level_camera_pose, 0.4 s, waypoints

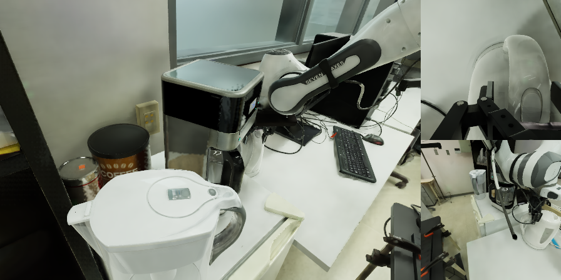R 203 465 716, -2 100 10, -99 0 -15, 66. Camera 650, 4 55 83, 100 -7 0
R551616429498600510401500485066

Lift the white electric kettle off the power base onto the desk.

R551616429498600510401500484066
